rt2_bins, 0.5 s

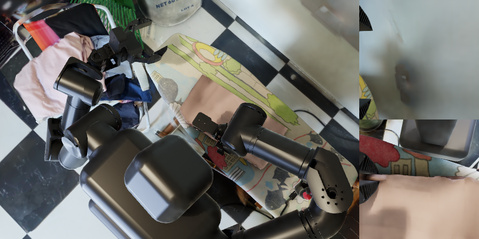R 268 -52 33, 1 0 -100, 98 21 1, 9. L 372 335 193, 93 -26 -24, -28 -96 -4, 94. Camera 77 -18 1221, 12 11 -99, 69 -73 0

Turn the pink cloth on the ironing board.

0 126 130 123 128 128 128 255 128 128 128 128 128 128 0
